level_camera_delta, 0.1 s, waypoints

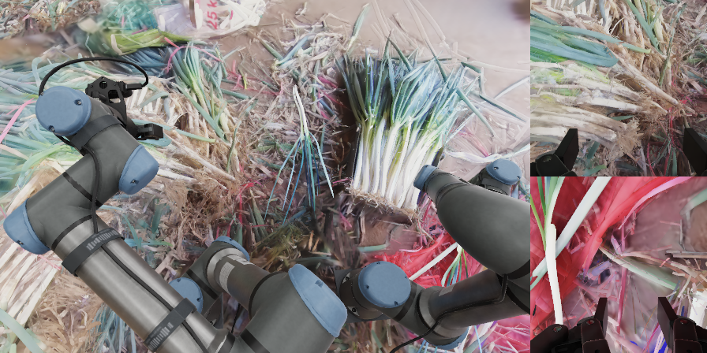R 629 1014 392, 0 100 0, -94 0 34, 45. L -330 624 449, -5 88 47, 100 1 10, 87. Camera 1232, -1 88 47, 100 1 0

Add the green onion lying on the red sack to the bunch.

R557508449500496500499 L500500500500500500501
